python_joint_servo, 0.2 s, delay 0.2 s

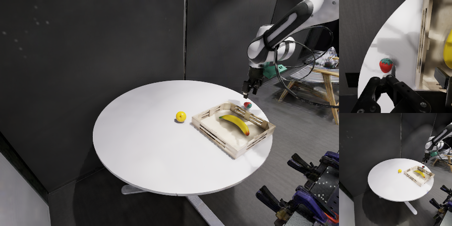R joints -26 42 2 -98 -2 139 -20, 613 -277 127, 0 0 -100, 4 100 0, 72. Camera 209 537 588, 68 -46 -57, -58 -81 -4
arm.servo_j([-0.454, 0.726, 0.030, -1.704, -0.036, 2.429, -0.345])
arm.gripper.move(0.072)

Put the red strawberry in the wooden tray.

arm.servo_j([-0.493, 0.848, 0.026, -1.505, -0.033, 2.352, -0.392])
arm.gripper.move(0.084)
